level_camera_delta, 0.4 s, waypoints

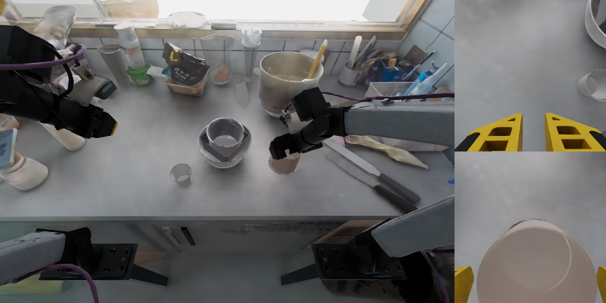R 210 488 393, -13 91 38, 94 -1 34, 92. L -285 329 333, 24 83 51, 90 0 -43, 12. Camera 568, 1 79 61, 100 -1 0

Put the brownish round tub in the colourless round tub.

R502518498500500500501 L500500500500500500499
